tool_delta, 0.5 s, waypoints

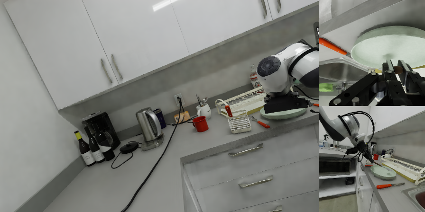R 518 325 739, 45 69 57, -79 1 61, 14. Camera 414, -6 15 99, 93 37 0

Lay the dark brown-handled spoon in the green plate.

R530509525496498498486
